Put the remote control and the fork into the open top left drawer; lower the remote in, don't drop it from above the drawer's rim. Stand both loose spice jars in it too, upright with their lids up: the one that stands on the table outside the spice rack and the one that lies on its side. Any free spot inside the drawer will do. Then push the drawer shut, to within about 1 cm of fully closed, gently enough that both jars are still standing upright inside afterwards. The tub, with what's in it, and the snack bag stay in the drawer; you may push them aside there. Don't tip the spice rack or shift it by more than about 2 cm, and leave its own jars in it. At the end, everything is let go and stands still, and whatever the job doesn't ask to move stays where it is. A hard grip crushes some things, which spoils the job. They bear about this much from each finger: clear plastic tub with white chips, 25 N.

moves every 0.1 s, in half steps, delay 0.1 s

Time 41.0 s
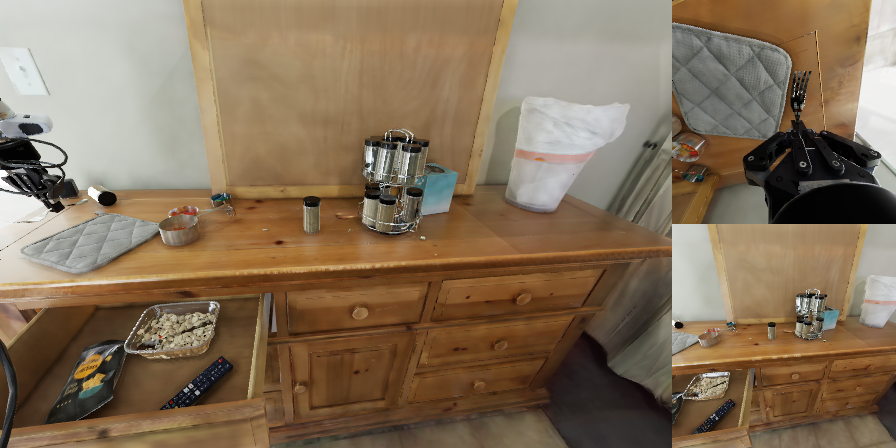C529 R332576396503598519401501514008e382468286

R552490441505520503493
R554488439505520503493
R555488436505520503493
R562488431505522503493
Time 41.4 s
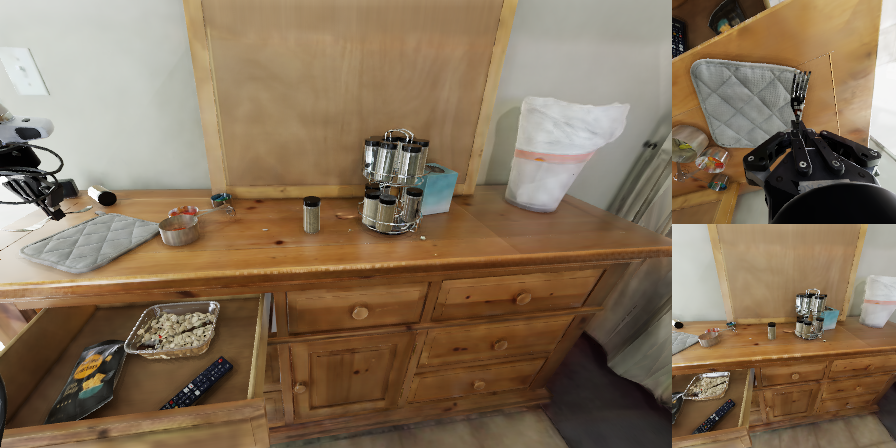C529 R341577387505598517402501522008e386461280

R547488446504518501493
R551486443504520501493
R552486441505520503493
R559486435505522503493
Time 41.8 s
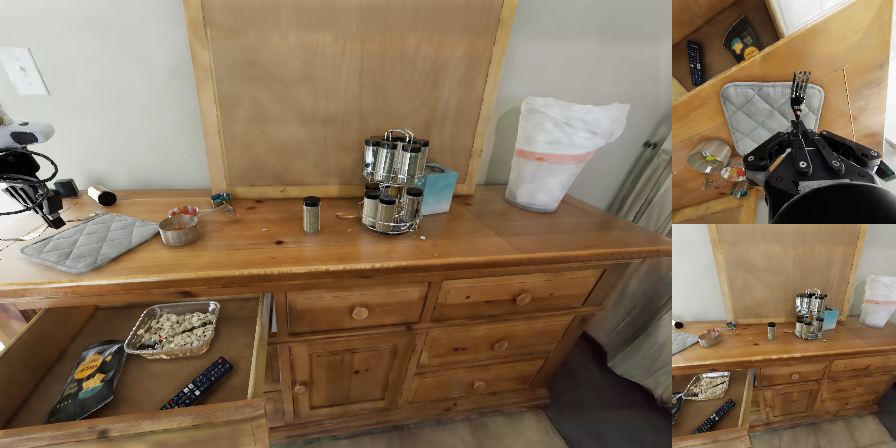C529 R349577378506599515404501529008e389454274

R547486453507518503493
R550486450507518503493
R552484447506518501493
R560486437506520501493
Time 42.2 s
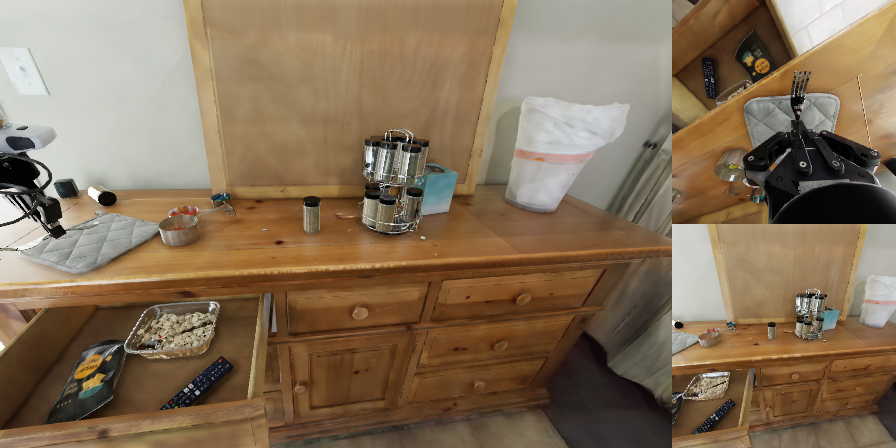C529 R356577369506599514407501536008e393450268

R545484455506516501493
R549484452508516500493
R553482451508518500493
R561484443508520500493
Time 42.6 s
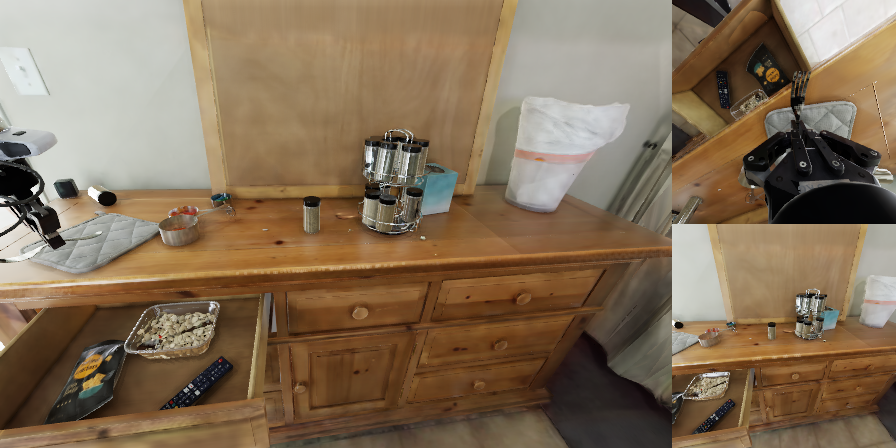C529 R364577359507599512410501543008e398445262

R548484458508516500493
R550482456508514500493
R551482454508516500493
R560484448508518500493
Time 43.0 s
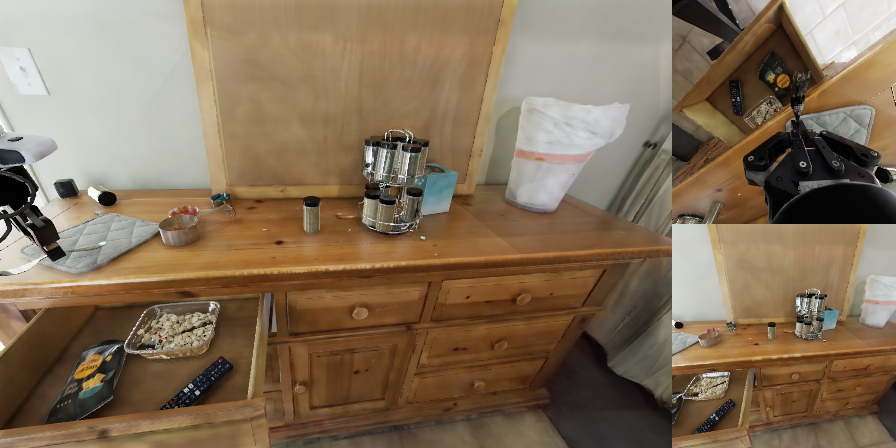C529 R372577350508599510413502548008e402442256

R547482463508514500493
R551488464509514502493
R557494463511514502493
R568502458510516500493
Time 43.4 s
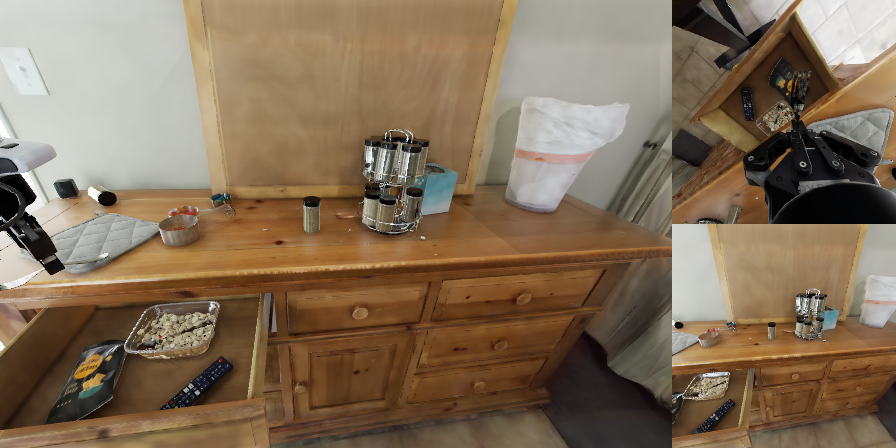C529 R379577342508599509415502553008e407440250

R555500471510514500493
R554508474509514502493
R552518478509512502493
R562530476508514500493
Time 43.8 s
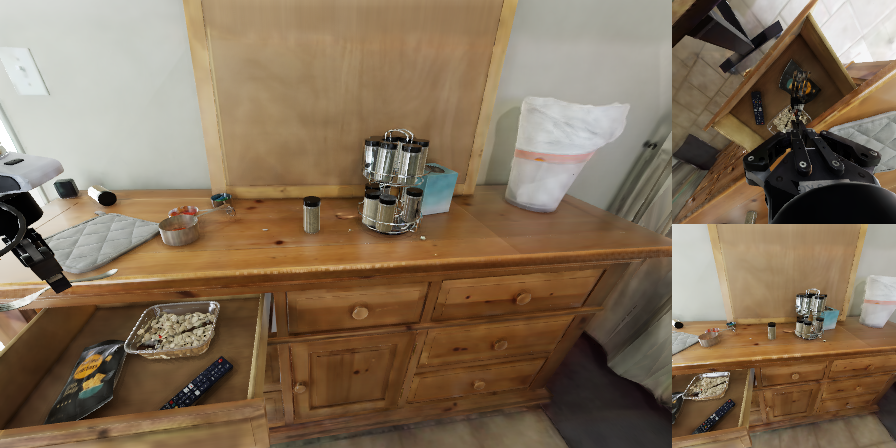C529 R387580334509599508418503558008e410439246

R548522487508512500493
R546532494508510500493
R545542500510508500493
R551558501510508500493
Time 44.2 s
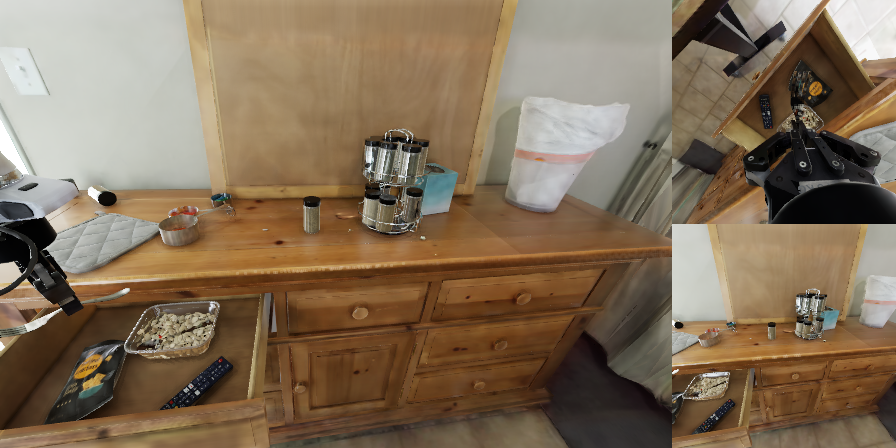C529 R395586328509599507420502561008e412439246

R543550507508508500493
R540560512506508501493
R537568520506506499493
R542580523508504498493
